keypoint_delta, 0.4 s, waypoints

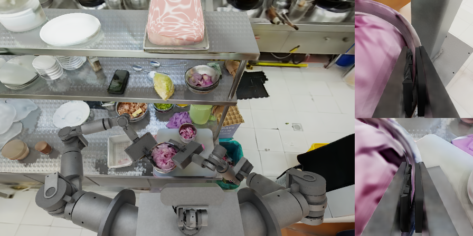R -15 1030 459, -57 57 59, 72 1 69, 3. L -134 1023 353, 53 64 -55, -72 -1 -69, 3. Camera 1184, 0 84 55, 100 0 0

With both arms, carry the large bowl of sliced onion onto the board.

R501518498505500504498500497 L502516497502500502496500495
